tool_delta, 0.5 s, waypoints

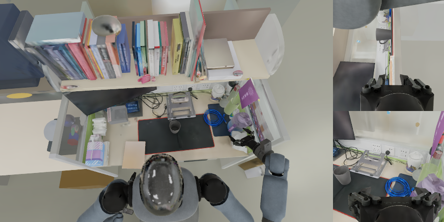R 412 1029 344, -35 58 74, 90 0 44, 103. L -247 1296 122, 34 0 94, 0 100 0, 36. Camera 1305, -1 90 43, 100 2 0

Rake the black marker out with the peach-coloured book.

L502501550500501499485
